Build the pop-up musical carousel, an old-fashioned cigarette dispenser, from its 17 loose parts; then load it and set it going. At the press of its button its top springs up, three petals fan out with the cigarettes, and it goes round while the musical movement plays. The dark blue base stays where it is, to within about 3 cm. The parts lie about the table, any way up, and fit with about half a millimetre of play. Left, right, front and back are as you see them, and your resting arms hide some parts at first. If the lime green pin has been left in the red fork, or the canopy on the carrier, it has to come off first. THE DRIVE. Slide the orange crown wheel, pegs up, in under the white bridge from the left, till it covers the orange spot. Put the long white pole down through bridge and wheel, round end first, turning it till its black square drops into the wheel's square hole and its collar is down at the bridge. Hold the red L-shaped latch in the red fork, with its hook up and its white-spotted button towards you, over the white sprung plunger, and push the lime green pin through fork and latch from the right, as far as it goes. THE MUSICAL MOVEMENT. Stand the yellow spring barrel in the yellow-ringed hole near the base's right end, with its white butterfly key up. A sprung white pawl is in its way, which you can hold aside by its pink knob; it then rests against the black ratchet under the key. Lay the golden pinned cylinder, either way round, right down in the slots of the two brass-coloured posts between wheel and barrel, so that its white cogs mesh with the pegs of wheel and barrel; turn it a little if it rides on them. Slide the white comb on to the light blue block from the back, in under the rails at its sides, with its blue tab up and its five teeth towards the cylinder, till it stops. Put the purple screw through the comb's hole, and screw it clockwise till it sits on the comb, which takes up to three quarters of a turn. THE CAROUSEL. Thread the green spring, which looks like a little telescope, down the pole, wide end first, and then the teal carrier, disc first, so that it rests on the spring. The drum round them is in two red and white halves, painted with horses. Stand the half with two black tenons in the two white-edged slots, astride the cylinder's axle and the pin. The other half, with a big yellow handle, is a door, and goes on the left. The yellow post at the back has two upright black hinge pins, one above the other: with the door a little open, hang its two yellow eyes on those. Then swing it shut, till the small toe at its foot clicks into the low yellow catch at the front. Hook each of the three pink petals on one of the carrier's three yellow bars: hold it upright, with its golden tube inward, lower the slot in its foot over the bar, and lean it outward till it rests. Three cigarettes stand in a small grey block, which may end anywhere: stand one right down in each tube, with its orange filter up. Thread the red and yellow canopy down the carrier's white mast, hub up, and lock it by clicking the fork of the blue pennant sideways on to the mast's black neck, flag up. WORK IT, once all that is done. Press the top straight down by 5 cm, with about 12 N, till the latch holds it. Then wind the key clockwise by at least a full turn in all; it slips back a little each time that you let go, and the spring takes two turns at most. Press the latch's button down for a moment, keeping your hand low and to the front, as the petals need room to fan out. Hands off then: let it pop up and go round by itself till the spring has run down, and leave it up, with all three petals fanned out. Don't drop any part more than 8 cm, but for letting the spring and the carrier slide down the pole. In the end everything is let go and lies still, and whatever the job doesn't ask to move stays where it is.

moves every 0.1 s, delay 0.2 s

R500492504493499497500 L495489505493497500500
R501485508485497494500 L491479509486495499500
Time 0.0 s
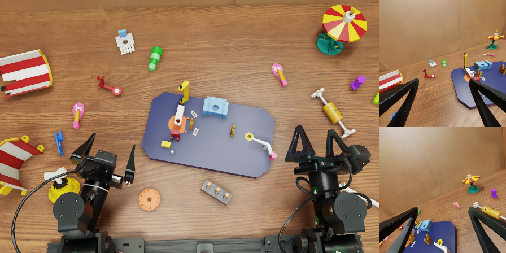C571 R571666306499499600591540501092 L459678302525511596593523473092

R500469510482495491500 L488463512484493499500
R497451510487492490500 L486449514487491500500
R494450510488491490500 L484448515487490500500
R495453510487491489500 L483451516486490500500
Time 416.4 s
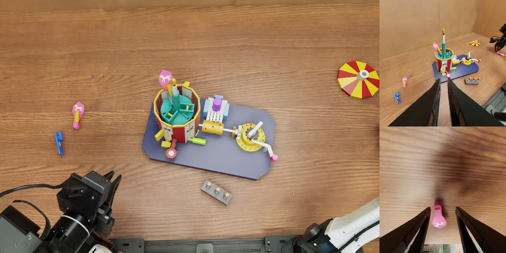C571 R642714304508599487599494515045 L467651276544540580586507449014

R490516490497498504500
R490514490497498504500
R490512490497498504500
R490509491497498503500
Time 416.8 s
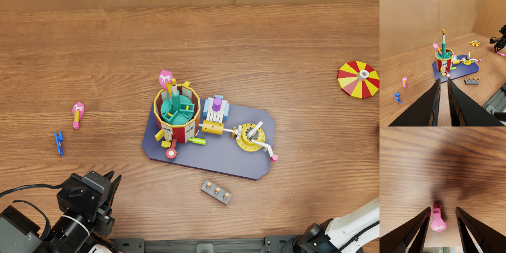C571 R642716303509599488599493515045 L467651276544540580586507449014

R490508491498498503500
R490508491498498503500
R490507491497498503500
R493503494498499503500
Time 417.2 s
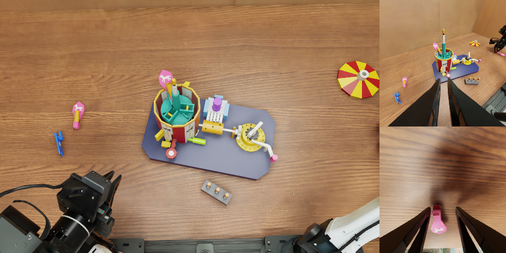C571 R641717303508599487599494515045 L467651276544540580586507449014

R496501497
R497501499
R497501498
R498501499
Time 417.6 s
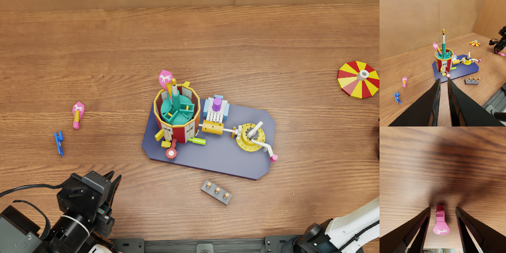C571 R640718302507599486599495516046 L467651276544540580586507449014

hold
hold
hold
hold
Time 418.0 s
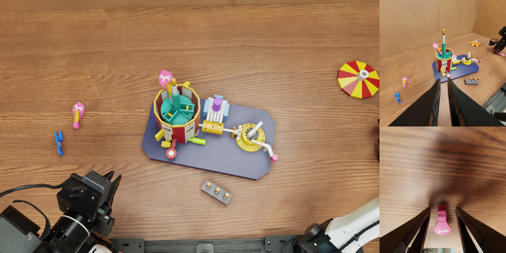C571 R640718301506599485599496516046 L467651276544540580586507449014

R500500500500500500460
R500500500500500500460
R500500500500500500476
R500500500500500500487
R500500500500500500487
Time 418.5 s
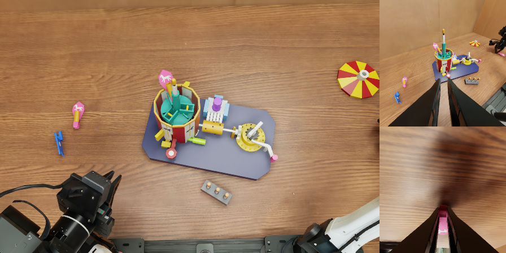C571 R640718301506599485599496516013 L467651276544540580586507449014

R500500500500500500487
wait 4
R500491500 L497504509496499499500
R500482499 L494507518492499499500
R502475502 L501516524481490487500
R507468508504500496490 L493527535473478482500
